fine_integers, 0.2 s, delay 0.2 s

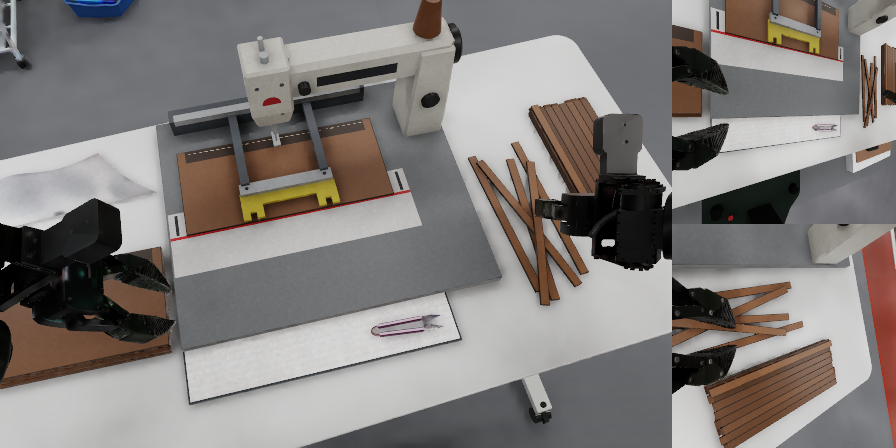R 507 -328 50, 55 -13 -83, -24 -97 0, 23. L 443 259 137, 0 -54 -84, -100 -1 0, 40. Camera 148 106 834, 46 -11 -88, -23 -97 0
50700,-32813,4985,29194,-3504,9037,2304,44260,25864,13707,19045,-18922,5548,4041

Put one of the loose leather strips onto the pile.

49554,-31466,4916,29137,-4079,8616,2438,44255,25858,13708,19051,-18913,5528,4038
